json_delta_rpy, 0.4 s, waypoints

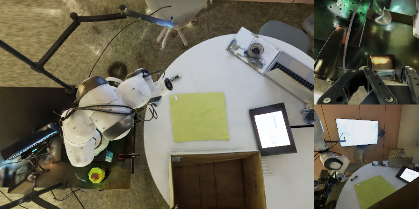R 177 224 79, -63 -19 -75, -28 96 0, 43. Camera 353 -4 1370, -1 18 -98, 100 6 0

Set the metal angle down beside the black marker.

{"arm": {"position": {"x": 108.5, "y": 48.1, "z": 49.6}, "rotation": {"roll": 0.3, "pitch": -0.6, "yaw": -12.8}, "grip": 0.04}}
